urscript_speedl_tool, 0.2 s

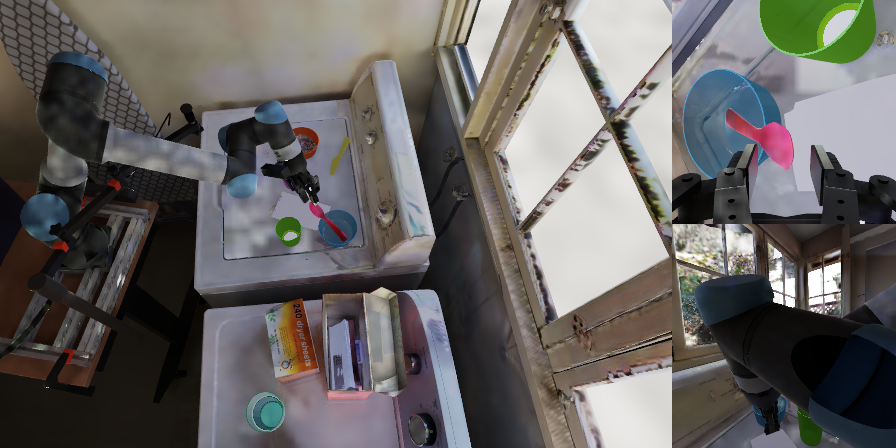R -77 1111 651, 33 85 -41, -73 50 46, 35. Camera 1220, 0 89 45, 100 0 0

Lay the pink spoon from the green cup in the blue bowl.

speedl(in_tool([0.025, -0.065, -0.175, 0.00, 0.00, 0.00]), a=5)
rq_move(149)
